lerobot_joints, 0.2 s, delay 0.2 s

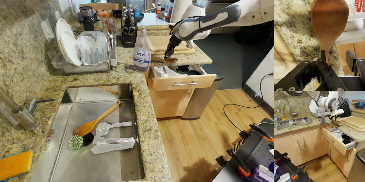R joints -17 50 15 -74 -5 143 -52, 828 -63 224, 34 10 -94, -68 72 -17, 42. Camera 262 617 680, 58 -44 -68, -59 -81 2
{"j1.pos": -16.7, "j2.pos": 50.4, "j3.pos": 15.1, "j4.pos": -74.4, "j5.pos": -4.8, "j6.pos": 143.1, "j7.pos": -51.6, "grip.pos": 47}

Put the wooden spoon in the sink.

{"j1.pos": -16.6, "j2.pos": 52.1, "j3.pos": 15.3, "j4.pos": -72.5, "j5.pos": -3.8, "j6.pos": 144.6, "j7.pos": -49.9, "grip.pos": 47}
